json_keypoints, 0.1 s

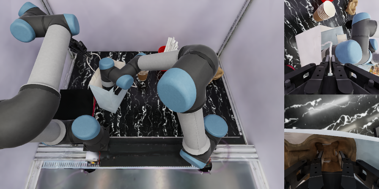R 224 237 56, -21 8 -97, -90 37 23, 33. L 325 307 352, -15 -67 -73, -41 -63 66, 4. Camera -263 40 941, 52 0 -86, -1 -100 0
{"right": {"points": [249.6, 227.5, 173.3, 247.7, 227.0, 50.5, 200.0, 246.4, 62.5]}, "left": {"points": [342.1, 387.5, 440.0, 319.7, 300.0, 360.1, 329.4, 314.9, 344.5]}}

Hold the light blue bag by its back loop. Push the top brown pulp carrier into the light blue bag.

{"right": {"points": [236.2, 174.2, 172.3, 240.4, 171.3, 47.9, 180.7, 195.5, 62.9]}, "left": {"points": [329.2, 334.8, 439.9, 307.6, 248.4, 358.9, 315.9, 261.0, 345.7]}}
